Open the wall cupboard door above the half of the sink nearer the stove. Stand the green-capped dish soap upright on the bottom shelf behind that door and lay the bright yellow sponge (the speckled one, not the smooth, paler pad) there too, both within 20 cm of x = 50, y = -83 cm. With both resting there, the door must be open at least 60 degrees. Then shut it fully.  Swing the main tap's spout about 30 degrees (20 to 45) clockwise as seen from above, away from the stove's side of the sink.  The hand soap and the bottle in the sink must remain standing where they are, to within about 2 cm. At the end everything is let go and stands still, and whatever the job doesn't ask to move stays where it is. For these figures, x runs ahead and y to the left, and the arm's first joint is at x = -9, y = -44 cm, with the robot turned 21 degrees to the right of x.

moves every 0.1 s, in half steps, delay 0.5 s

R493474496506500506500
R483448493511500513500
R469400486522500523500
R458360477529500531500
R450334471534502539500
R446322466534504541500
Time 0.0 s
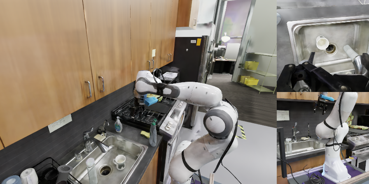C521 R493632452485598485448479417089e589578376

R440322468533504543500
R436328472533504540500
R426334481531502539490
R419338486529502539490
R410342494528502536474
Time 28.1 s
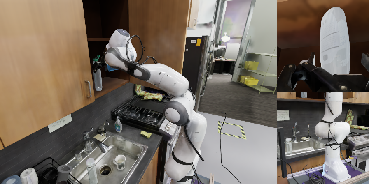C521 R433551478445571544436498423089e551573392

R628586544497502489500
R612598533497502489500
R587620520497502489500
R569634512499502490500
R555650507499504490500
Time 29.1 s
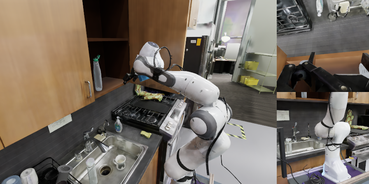C521 R480580487456580541432500427089e574575371

R554652513504504484500
R553650515506504485500
R552648517506504485500e506502497
R552646517504504484500e502498505
R549644522503504486500
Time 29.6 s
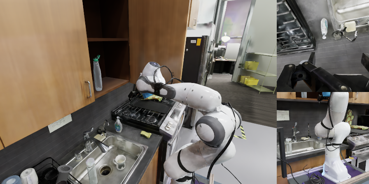C521 R490613488463585537430500429089e578578365

R547640530503504486500
R546640545503504486500
R544640558503502486500
R541638575502502483500
R539636587502500483500
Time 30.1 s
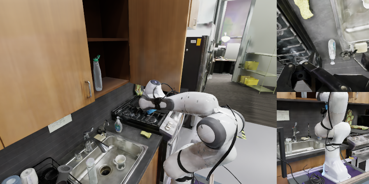C521 R500646489471589536427504432089e578578364

R536632601501500485495
R534630609500500484495
R528616608501498485495
R520598606500498487500
R505568591501496489500
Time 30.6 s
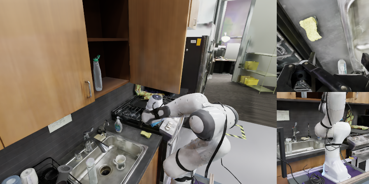C521 R511675494479591535424507435089e572575374

R495544577502496492500
R483518561505494496500
R477500547506494497500
R475490539505494498500
R476486532505494498500
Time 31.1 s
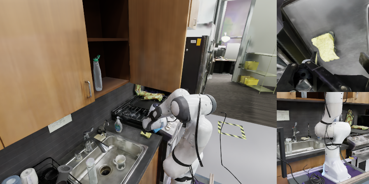C521 R520697506486594532423510437083e561572395

R477486531505494498500
R477488531505494498500
R481490526505494498500
R490496519
R496500512
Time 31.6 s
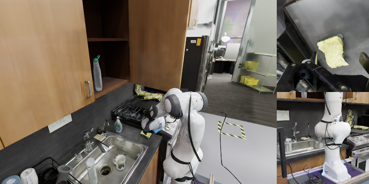C521 R521701509487594532423511437083e556573403

R500502504
hold
hold
R502498496
R502498496
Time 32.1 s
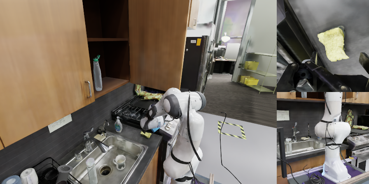C521 R518700513487593534425513435083e555573404

R502498496
R502498496
R502498496
R500498496
R500498496
R495516504
R492534511
R487556520
R485576528
R486578531
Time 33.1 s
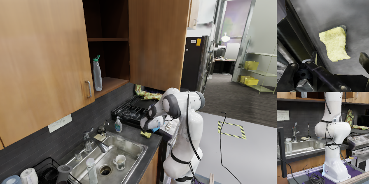C521 R518700514487593534425514435083e553574406

R484574534
R485564533
R487554532
R491538525
R494524519
R495514513
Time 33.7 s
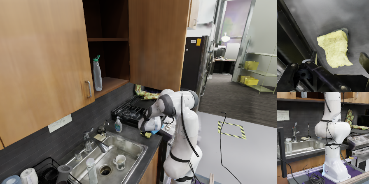C521 R517709516487593535425514435083e548576413

R493508510
R493506508
R493508505
R494508506
R497508505
